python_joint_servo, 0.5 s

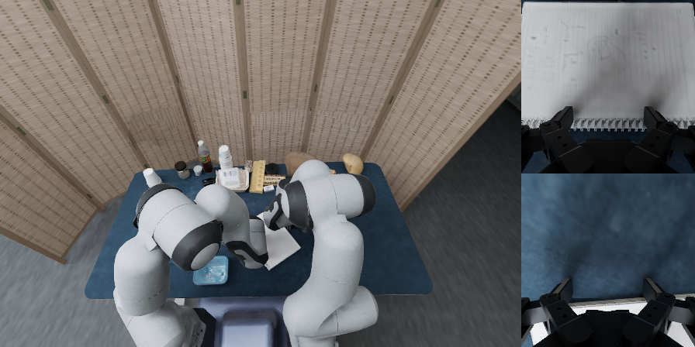R joints 6 22 1 -144 -10 167 34, 452 -182 7, 2 -3 -100, -88 -47 0, 85. L joints -45 20 -1 -141 -139 173 104, 326 -39 22, 22 -35 -91, -84 -54 0, 85. Camera -109 -67 1082, 63 0 -77, -1 -100 -1
right.servo_j([0.105, 0.384, 0.022, -2.516, -0.176, 2.908, 0.600])
right.gripper.move(0.085)
left.servo_j([-0.791, 0.342, -0.016, -2.464, -2.421, 3.019, 1.820])
left.gripper.move(0.085)

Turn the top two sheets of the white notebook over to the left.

right.servo_j([0.111, 0.379, 0.022, -2.520, -0.176, 2.907, 0.607])
left.servo_j([-0.811, 0.358, 0.017, -2.465, -2.463, 2.983, 1.868])
